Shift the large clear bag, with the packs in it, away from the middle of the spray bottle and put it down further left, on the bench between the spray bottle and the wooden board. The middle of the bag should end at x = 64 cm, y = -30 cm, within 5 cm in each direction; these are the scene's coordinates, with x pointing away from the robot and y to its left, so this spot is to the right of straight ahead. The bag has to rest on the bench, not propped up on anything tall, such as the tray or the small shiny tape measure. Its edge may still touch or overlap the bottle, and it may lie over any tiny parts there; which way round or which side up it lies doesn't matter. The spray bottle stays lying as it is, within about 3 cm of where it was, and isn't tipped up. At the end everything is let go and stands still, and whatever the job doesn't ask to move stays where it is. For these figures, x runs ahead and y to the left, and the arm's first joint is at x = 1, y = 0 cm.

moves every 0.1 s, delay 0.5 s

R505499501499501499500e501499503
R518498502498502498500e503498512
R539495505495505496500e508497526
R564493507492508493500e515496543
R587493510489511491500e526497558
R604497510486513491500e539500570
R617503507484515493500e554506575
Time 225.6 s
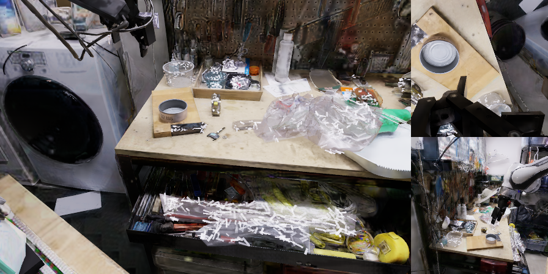C536 R448559419490595529415477548088e389464307

R626509502484516495500e568514574
R631515495485517496500e579523567
R633520487486518497500e586532556
R630523478488518498500e589539542
R622524471491518500500e589543527
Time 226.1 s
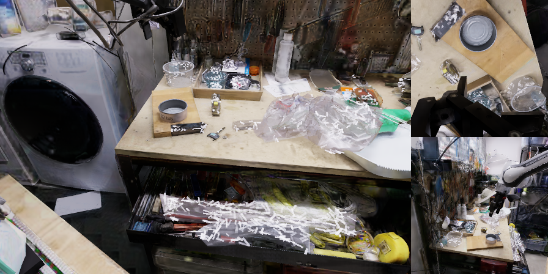C536 R473557420504598522419490558088e394463319

R611523466494518501500e582545515
R595520465496517501500e571543506
R575515469498514501500e557538501
R551508480498510501500e540528499
R529501491499506501500e524518499
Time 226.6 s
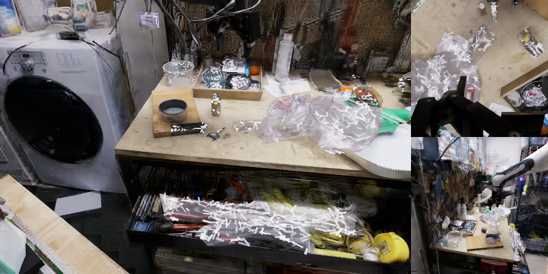C536 R519563414514599504433507574088e417470338

R513496499499504501500
R505493502
R502493501
R502494499
R502496498
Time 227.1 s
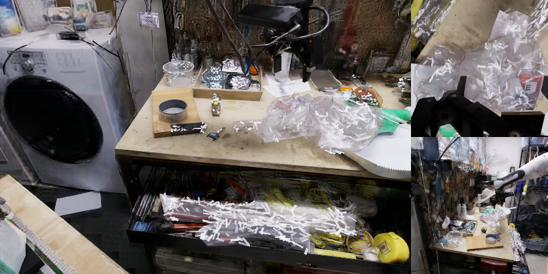C536 R549572401515599498447510584088e438482341

R502497498
R502499499
hold
hold
hold
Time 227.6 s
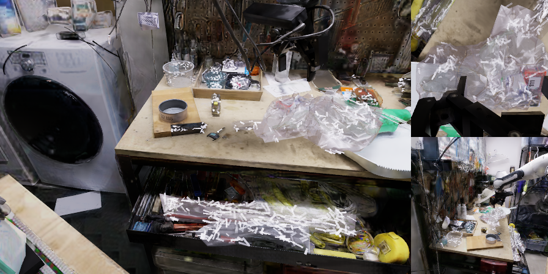C536 R551571402515599497449510585088e441484341

hold
hold
hold
R513501506500499495500
R527502512500498491500
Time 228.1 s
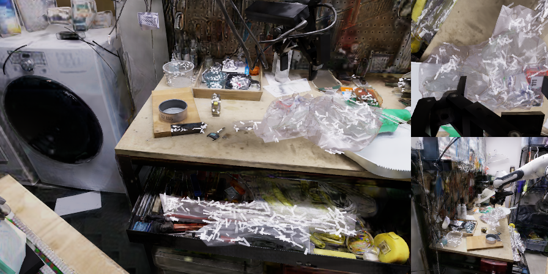C536 R551571401514599496449510586088e442484341

R540503520500497487500
R547507525501497486500
R550509528501497485500
R552510528501497484500
R554510528500497483500
R553510528500496483500
R553510529500496483500
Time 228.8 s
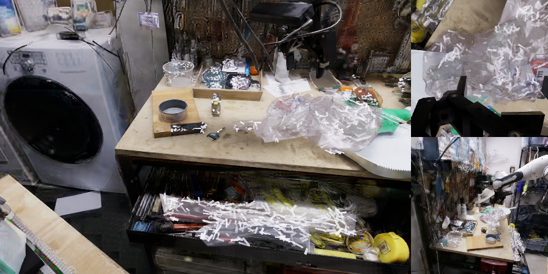C536 R557570403521598496449515585088e444487342

R552513529501496483500
R552515529501496483500
R551517529500496483500
R544525526500496485500
R536533524500497488500
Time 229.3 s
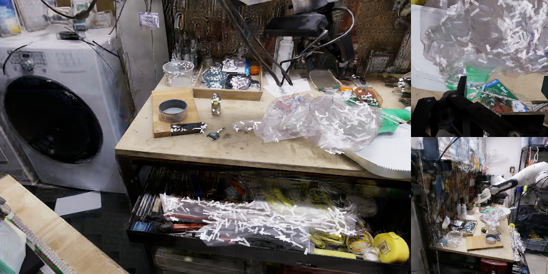C536 R574574411538593497450523583088e450497348

R530537522501497490500
R522535518501497492500
R515532514501497493500
R507522510500498494500
R501513507500498495500
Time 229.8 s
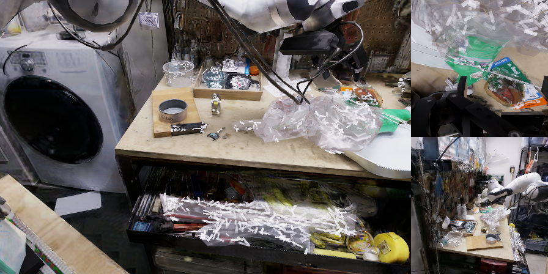C536 R589582418551586498452531582088e457511353

R496503505500498495500
R492497503500497496500
R486496495500504497500
R481495487499510498500
R479492482499515498500
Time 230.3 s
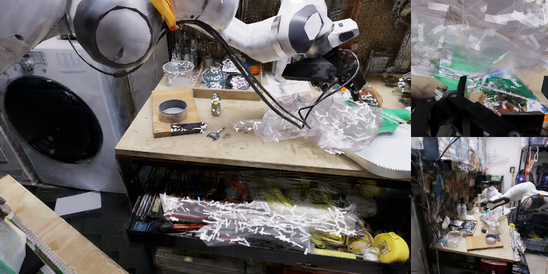C536 R594596420555584499453532582088e460523356

R476492481499518499500
R474493478498519500500
R473493477498520500500
R472493478498521500500
R472493478498521500500
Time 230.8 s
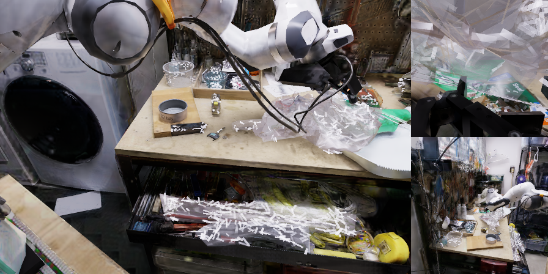C536 R593598419557582496459533585088e459522357

R477493483498514500500
R478494485498513500500
R479494485498512501500
R479494486499512501500
R483494490499509501500
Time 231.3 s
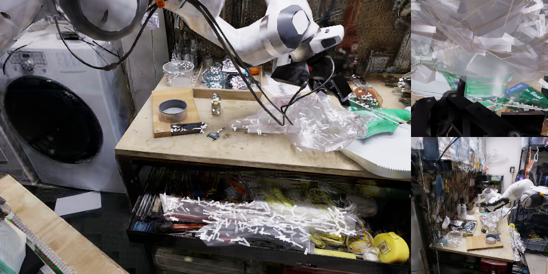C536 R587598413555582482482533593088e456517360

R483494491499508500500
R483495492499508501500
R482495492499509501500
R481494492500509501500
R483494493500508501500
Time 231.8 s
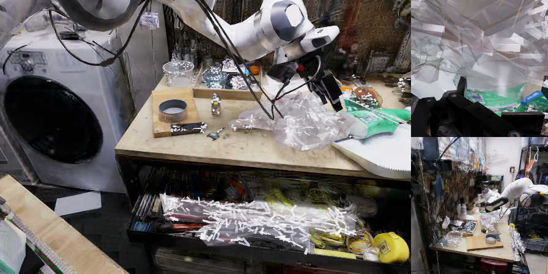C536 R582598409551581472498534594088e453515362

R485494495500505501500
R487495496500503501500
R489495497
R489495497
R490496497
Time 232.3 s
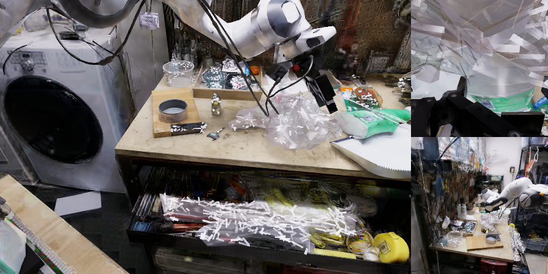C536 R580598407548581466509534593088e452515363

R490496497
R490496498
R491499498
R494501498
R497503498
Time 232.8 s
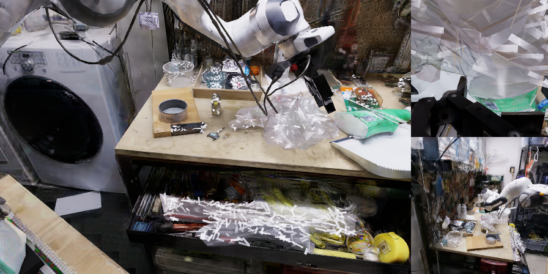C536 R579597407547581464512534593088e452514364

R500503499
R502503501
R503502502
R503502503
R503502503
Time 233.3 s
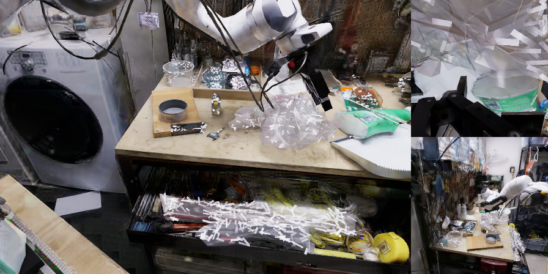C536 R576596406546581463513535593088e450511364

R503501503
R503501503
R503501502
R502501501
R502502501
R502502501
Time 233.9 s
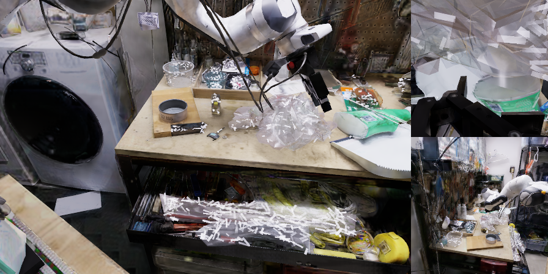C536 R575596405545581463513535593088e450511364

R502502500
R503479501504501505500
R505456501508502510500
R494436503510504514500
R481425504511505516500
R464425508512505517500
R452430511512505518500
R444436512511505519500
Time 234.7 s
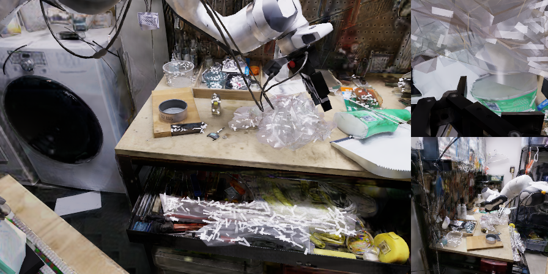C536 R576595406544583466511533594088e450510364

R441439511511505519500
R456457506507503514500
R473475500503502508500
R485490496500502505500
R490498495499502504500
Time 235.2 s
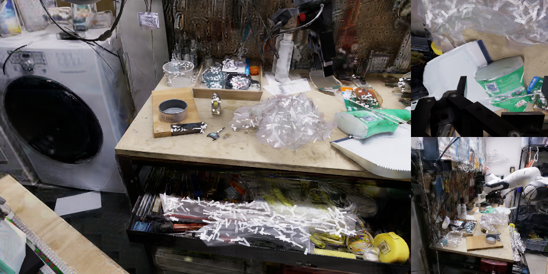C536 R569570410526594478511520597088e450505359

R492499494499502503500
R493499495499502503500
R495498495
R496497497
R498496499
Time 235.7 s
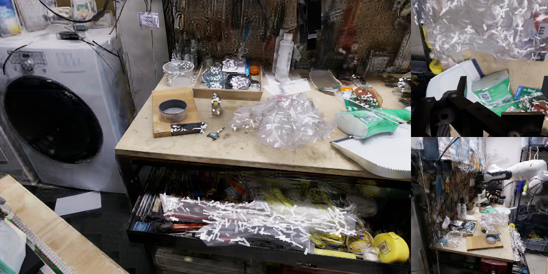C536 R558558413515598485511513599088e447499356

R499496500
R500497500
hold
hold
hold
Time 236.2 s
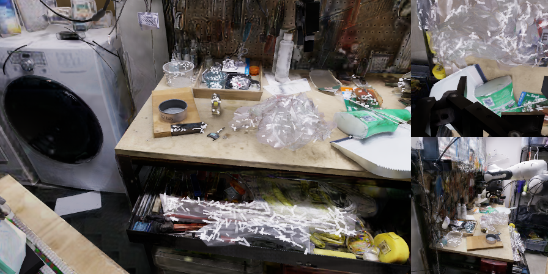C536 R556558411511598485512514598088e448499356

hold
hold
hold
hold
hold
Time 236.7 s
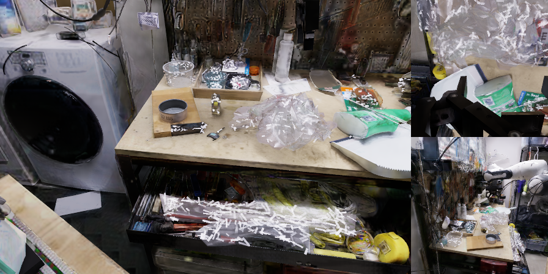C536 R556557412511598485512514598088e448499356

hold
hold
hold
hold
hold
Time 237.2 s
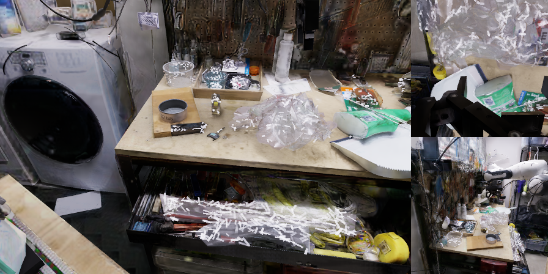C536 R556557412511598485513514598088e448499356

hold
hold
hold
hold
hold
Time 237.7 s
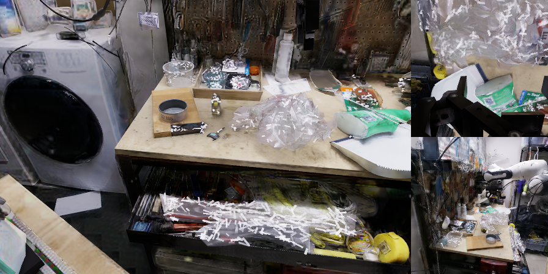C536 R556557411512598484513514598088e448499356

done
